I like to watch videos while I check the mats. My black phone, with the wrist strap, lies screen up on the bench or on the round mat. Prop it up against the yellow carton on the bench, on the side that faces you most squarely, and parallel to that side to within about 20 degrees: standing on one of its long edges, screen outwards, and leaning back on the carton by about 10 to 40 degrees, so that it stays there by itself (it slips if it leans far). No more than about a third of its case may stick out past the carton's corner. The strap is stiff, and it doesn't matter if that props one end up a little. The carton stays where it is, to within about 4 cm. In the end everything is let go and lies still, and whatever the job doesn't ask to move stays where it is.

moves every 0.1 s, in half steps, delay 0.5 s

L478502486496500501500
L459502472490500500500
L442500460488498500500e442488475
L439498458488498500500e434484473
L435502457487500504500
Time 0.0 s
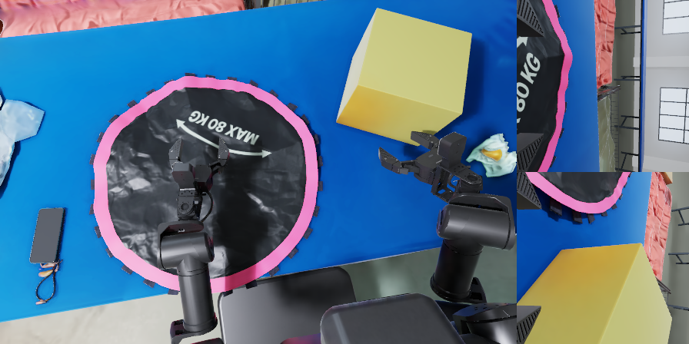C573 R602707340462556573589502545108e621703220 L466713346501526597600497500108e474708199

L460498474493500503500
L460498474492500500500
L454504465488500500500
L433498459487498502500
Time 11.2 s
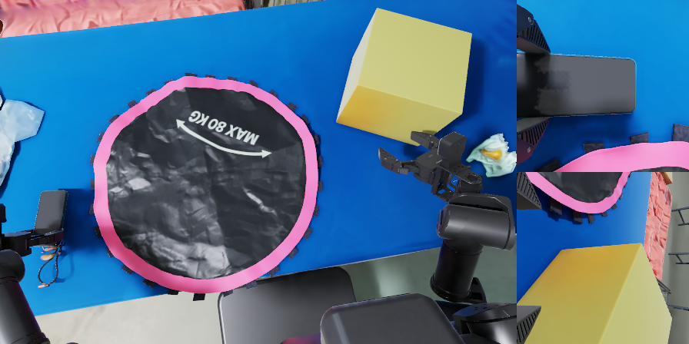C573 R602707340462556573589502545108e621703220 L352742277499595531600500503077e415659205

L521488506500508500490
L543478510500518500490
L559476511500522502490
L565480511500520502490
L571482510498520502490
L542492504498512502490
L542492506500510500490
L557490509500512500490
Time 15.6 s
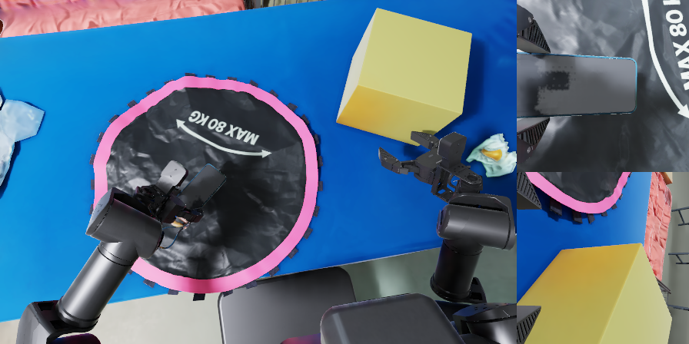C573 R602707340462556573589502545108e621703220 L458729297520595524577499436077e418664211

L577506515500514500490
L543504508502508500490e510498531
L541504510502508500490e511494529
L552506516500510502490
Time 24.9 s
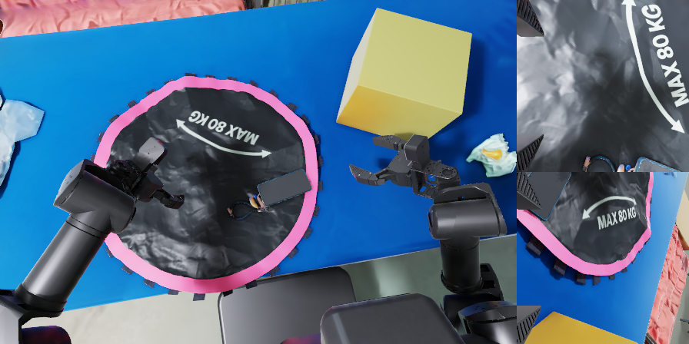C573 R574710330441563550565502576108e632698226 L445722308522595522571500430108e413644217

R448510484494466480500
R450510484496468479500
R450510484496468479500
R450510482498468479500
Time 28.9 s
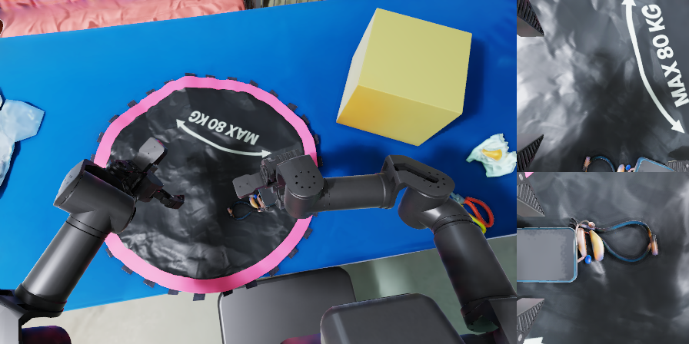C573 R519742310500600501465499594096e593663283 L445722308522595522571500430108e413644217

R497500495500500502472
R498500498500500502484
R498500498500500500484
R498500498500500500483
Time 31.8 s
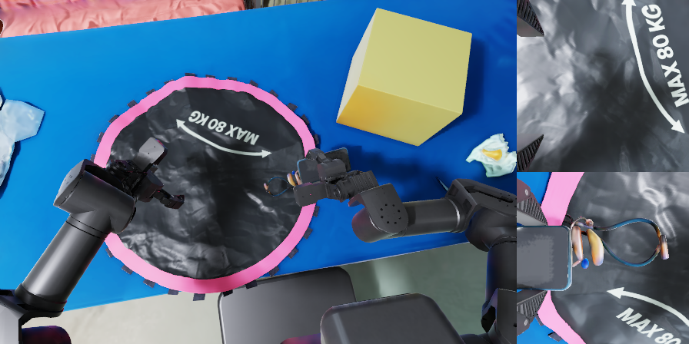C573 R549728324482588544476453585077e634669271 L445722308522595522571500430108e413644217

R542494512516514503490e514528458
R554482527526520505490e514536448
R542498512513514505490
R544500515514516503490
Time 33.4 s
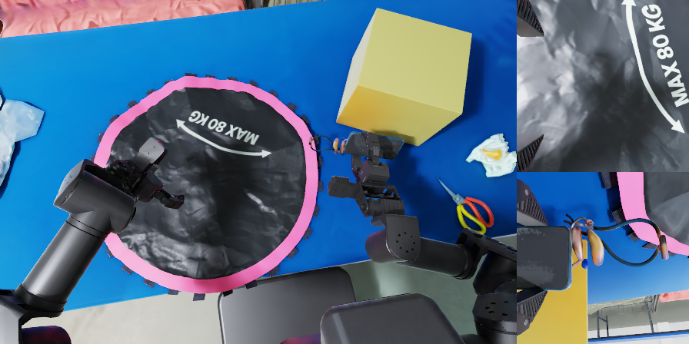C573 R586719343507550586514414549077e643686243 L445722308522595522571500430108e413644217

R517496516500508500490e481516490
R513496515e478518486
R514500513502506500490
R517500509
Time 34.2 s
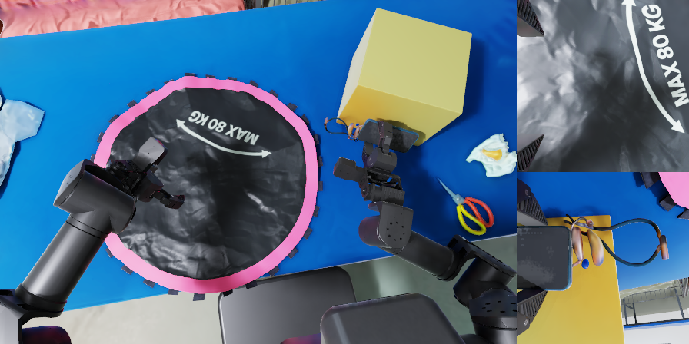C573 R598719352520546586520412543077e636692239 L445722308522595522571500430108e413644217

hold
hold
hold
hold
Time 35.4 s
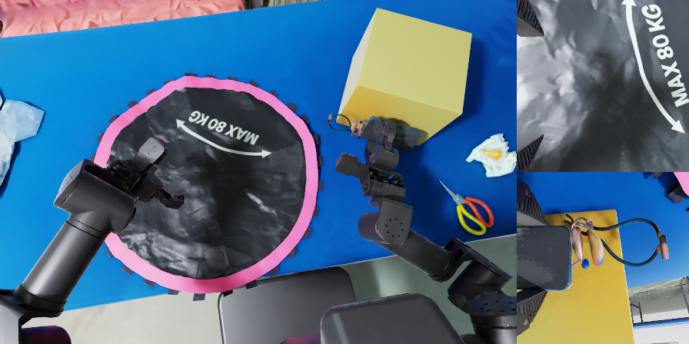C573 R600719354522545586522411541077e634694237 L445722308522595522571500430108e413644217

R519532510
R512526512
R507522516
R505518515
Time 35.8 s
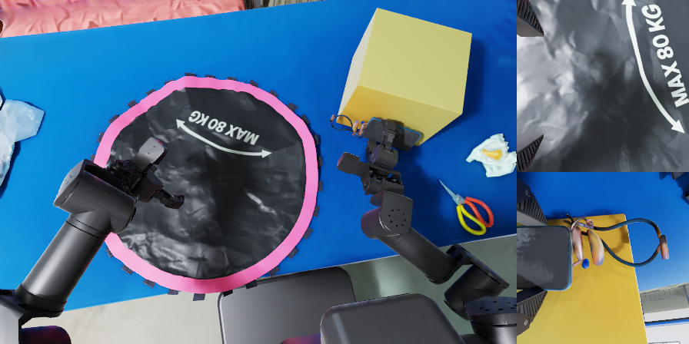C573 R605728358523545586522411541077e632696234 L445722308522595522571500430108e413644217

R502508513
R502510511
R504510511
R504510509
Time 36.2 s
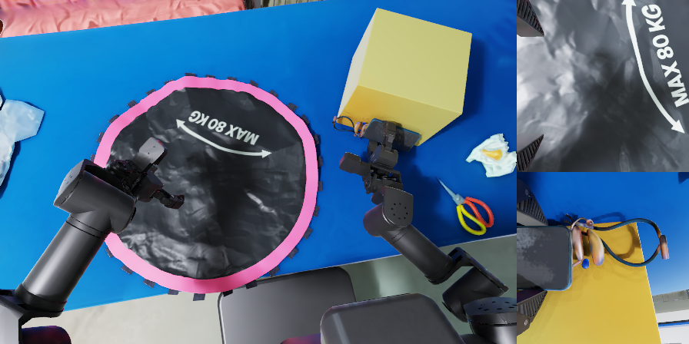C573 R609735360524546586522412541077e631697233 L445722308522595522571500430108e413644217

R505510505
R506512503
R504510503
R504506501
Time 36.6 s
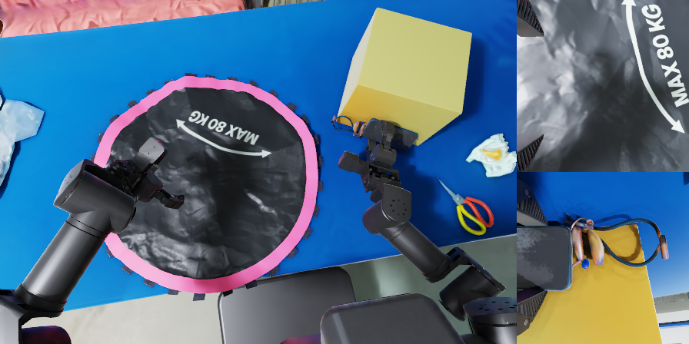C573 R609738362523546586522411541077e630697234 L445722308522595522571500430108e413644217

R504502501
R504500501
hold
hold
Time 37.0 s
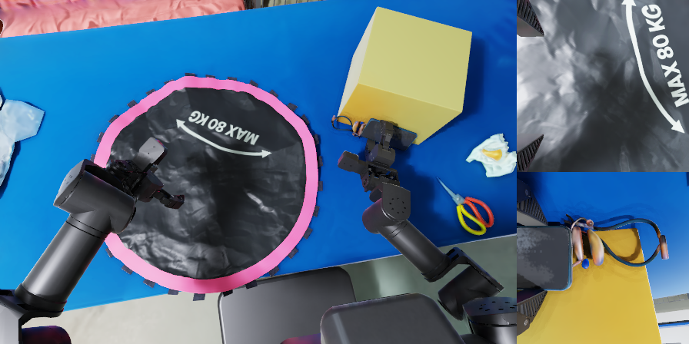C573 R609739363523545586522411541077e629697234 L445722308522595522571500430108e413644217

hold
hold
R502500500500502498514
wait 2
R498498502502498500496
R498500500500498500492
R498502498500500500492
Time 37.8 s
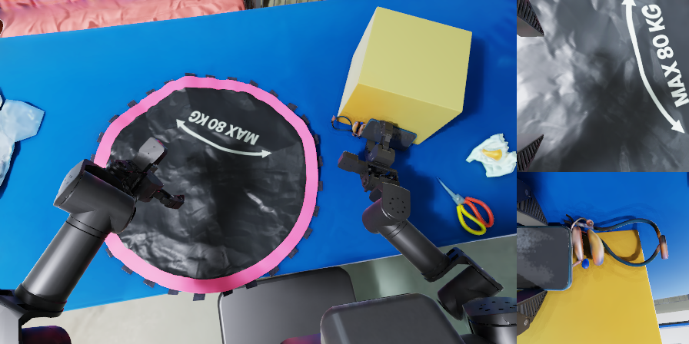C573 R609740363523546586522412541077e629697234 L445722308522595522571500430108e413644217

R496504497500500500495
R498504500
R498504500
hold
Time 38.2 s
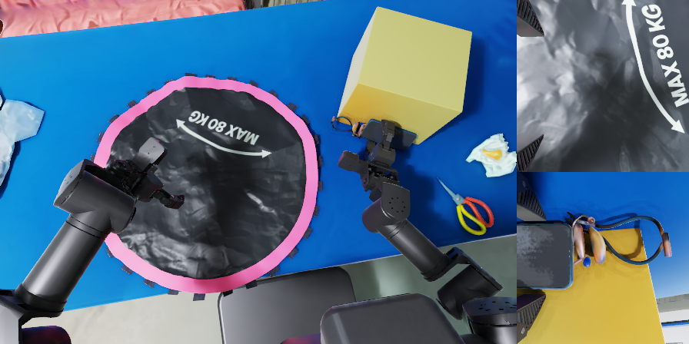C573 R610740363524545586522411540087e629697234 L445722308522595522571500430108e413644217

R496502497500500502506
R497502495500500502506
R494502487500500500505
R492502478
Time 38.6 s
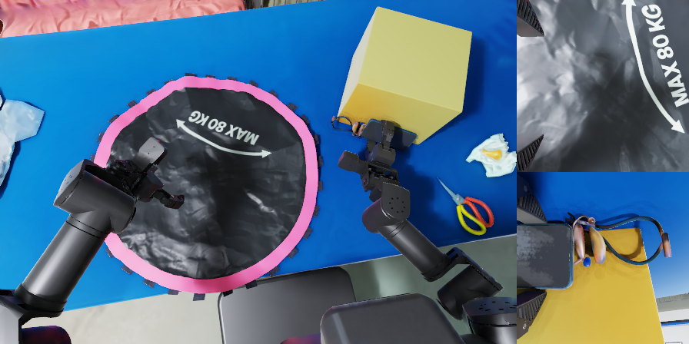C573 R610740363524545586522411540082e629697234 L445722308522595522571500430108e413644217

R483490462
R479478449
R482484466
R479468451498498502513
R476442426498500500513
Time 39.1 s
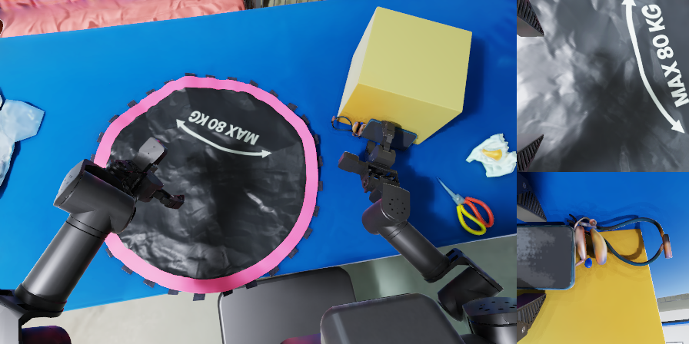C573 R610740362525545586522411540087e629698233 L445722308522595522571500430108e413644217

R473458448502498500510
R483492481500496502505
R499502496
hold
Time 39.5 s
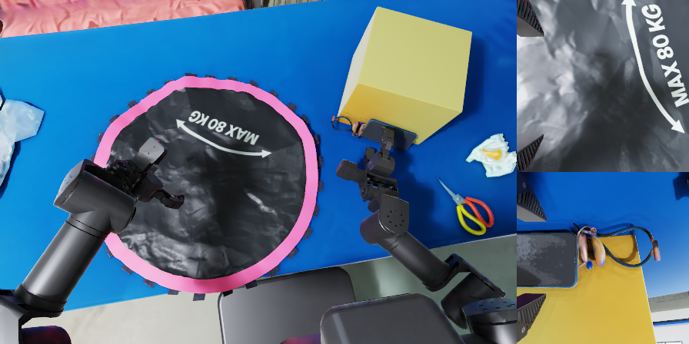C573 R607736354525545586522411540088e631698229 L445722308522595522571500430108e413644217

hold
hold
hold
hold
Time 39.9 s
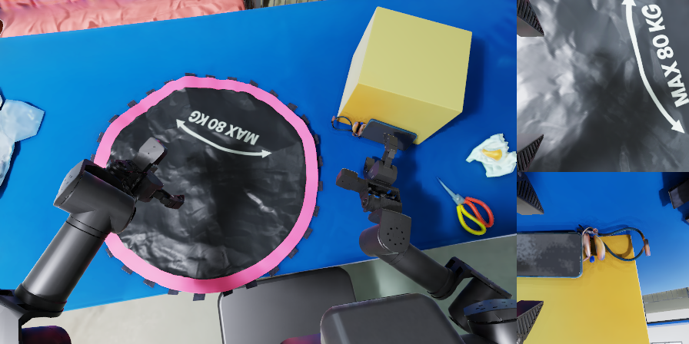C573 R604729346524545586522411540100e634697227 L445722308522595522571500430108e413644217

hold
hold
hold
hold
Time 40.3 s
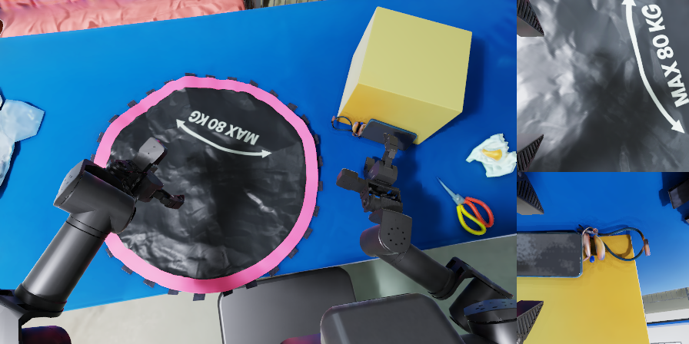C573 R604729346524545586522411541100e634697227 L445722308522595522571500430108e413644217

hold
hold
hold
hold
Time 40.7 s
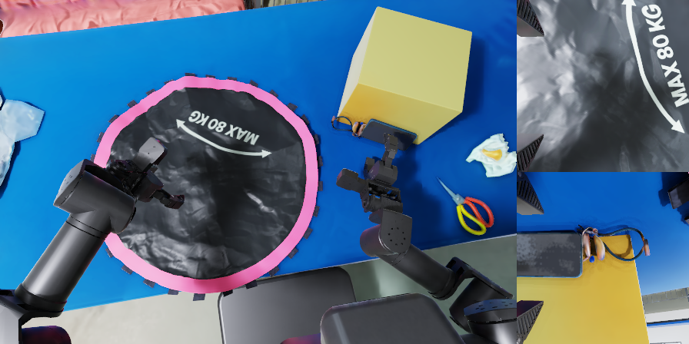C573 R604729346524545586522411541100e634697227 L445722308522595522571500430108e413644217

hold
hold
hold
hold
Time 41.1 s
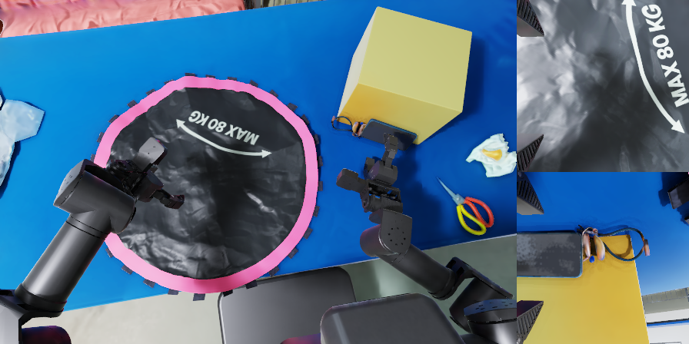C573 R604729346524545586522411541100e634697227 L445722308522595522571500430108e413644217

done
